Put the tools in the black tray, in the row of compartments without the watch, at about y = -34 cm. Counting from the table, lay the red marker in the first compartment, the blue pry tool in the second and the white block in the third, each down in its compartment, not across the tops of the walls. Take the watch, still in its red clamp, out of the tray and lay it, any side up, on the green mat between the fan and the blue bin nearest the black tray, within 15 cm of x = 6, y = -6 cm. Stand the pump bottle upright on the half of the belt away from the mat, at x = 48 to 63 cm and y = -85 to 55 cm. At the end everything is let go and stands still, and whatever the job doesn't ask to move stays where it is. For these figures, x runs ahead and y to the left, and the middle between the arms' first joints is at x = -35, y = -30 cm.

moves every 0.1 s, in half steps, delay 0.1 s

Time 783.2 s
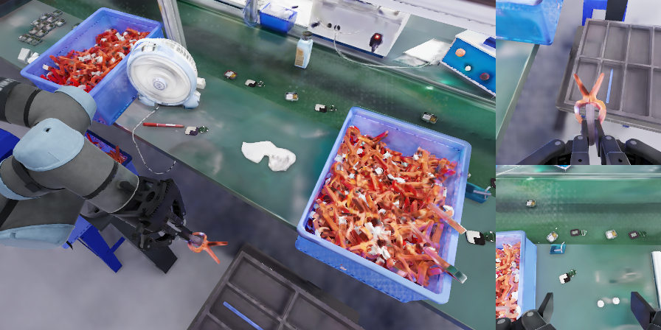C556 R659574285525589539585499447087 L468640299548587489466507406012

L490496504
L497500502
L498500501
hold
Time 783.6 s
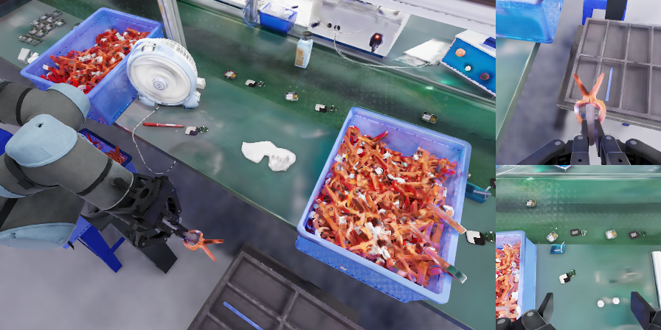C556 R659574285525589539585499447087 L467639300548587489466507406012

hold
L506502506500496500490
L518502522499486503490
L538504550500468504490
L560506583499446506490
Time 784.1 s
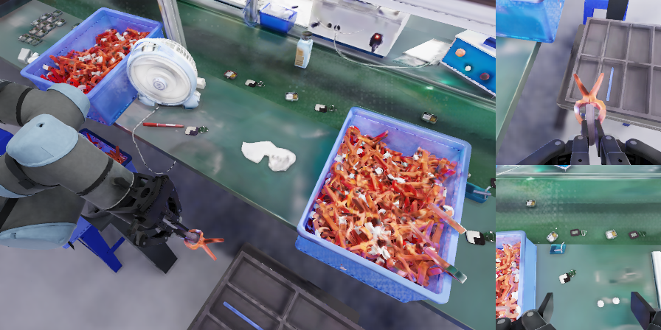C556 R659574285525589539585499447087 L467640301548587490468507405012

L582506621498426508490
L597512657497406507490
L604518692497388507490
L604524722499374506490
